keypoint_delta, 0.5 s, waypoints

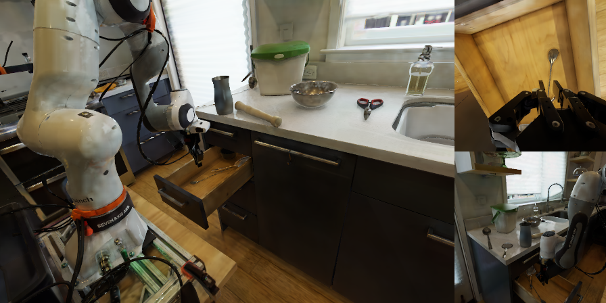R -207 551 869, 2 100 1, -51 1 86, 22. Camera 369, -7 50 86, 99 13 0

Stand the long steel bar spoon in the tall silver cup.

R508580535500499506505499498
